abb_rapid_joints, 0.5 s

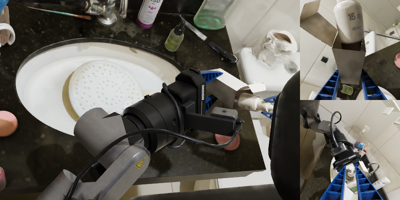R joints 21 -60 -26 -120 36 -70 -28, 260 -188 233, 23 96 -15, 79 -9 60, 19. L joints -13 14 -37 -122 -143 -35 -17, 353 -146 148, 48 -87 -12, -58 -21 -79, 40. Camera 27 209 721, 43 -31 -85, -14 -95 27
T_ROB_R: MoveAbsJ [21.4,-59.9,-25.7,-119.8,36.4,-70.4,-28.0], vmax, fine, tool0;
T_ROB_R: g_MoveTo 18.7;
T_ROB_L: MoveAbsJ [-13.1,14.2,-36.7,-122.3,-142.9,-35.4,-17.3], vmax, fine, tool0;
T_ROB_L: g_MoveTo 39.9;

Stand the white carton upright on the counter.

T_ROB_R: MoveAbsJ [22.7,-60.0,-25.6,-121.0,37.1,-67.4,-30.9], vmax, fine, tool0;
T_ROB_R: g_MoveTo 11.6;
T_ROB_L: g_MoveTo 34.7;
